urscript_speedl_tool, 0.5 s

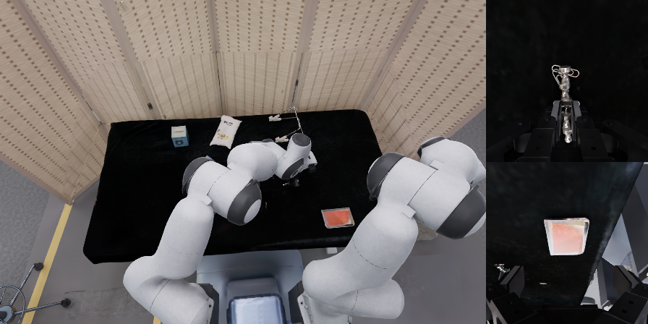R 528 998 422, -67 74 -6, 9 0 -100, 85. L 196 1125 586, 0 100 -1, 27 -1 -96, 10. Camera 1148, -2 85 53, 100 2 0

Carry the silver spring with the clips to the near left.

speedl(in_tool([0.000, 0.000, 0.000, 0.00, 0.00, 0.00]), a=5) # right
rq_move(0) # right
speedl(in_tool([-0.071, -0.076, -0.045, 0.00, 0.00, -0.18]), a=5) # left
rq_move(255) # left
